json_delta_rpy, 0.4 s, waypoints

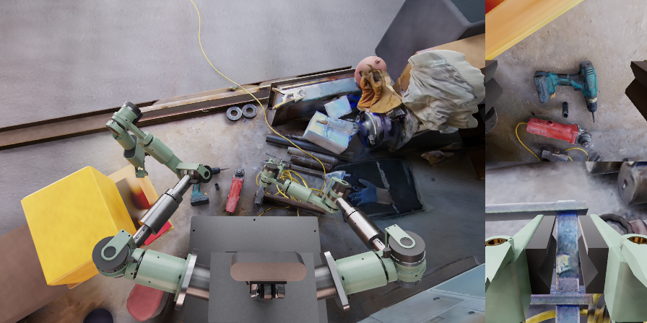R 565 -153 54, 61 -30 -73, -42 -91 2, 15. L 405 465 409, 0 3 -100, 100 2 0, 75. Camera 2 56 1491, 36 0 -93, 1 -100 1

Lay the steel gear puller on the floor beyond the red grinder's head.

{"right": {"position": {"x": 27.0, "y": -12.3, "z": 6.0}, "rotation": {"roll": 0.5, "pitch": -0.2, "yaw": 0.1}, "grip": 0.00}, "left": {"position": {"x": -0.1, "y": 0.1, "z": 0.0}}}
